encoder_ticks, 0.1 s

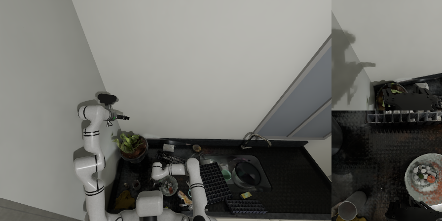R joints 85 98 -144 -84 -99 -77 287, 266 13 109, 1 7 -100, -31 -95 -7, 29. L joints -125 -57 86 1 143 99 -170, 523 225 592, 61 -7 -79, -16 -99 -3, 62. Camera -53 -57 1255, 70 1 -72, 2 -100 1
3019,3165,408,1095,920,1174,5319,29,623,1400,3030,2055,3679,3178,115,62

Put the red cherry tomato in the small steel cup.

2962,3109,387,1021,909,1180,5277,30,623,1400,3030,2055,3679,3178,115,62
